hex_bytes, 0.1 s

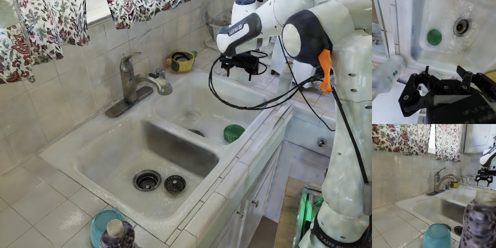R 223 641 1113, 8 97 22, -94 0 34, 88. Camera 733, 0 62 78, 100 0 0

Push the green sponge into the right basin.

800800800800800800005
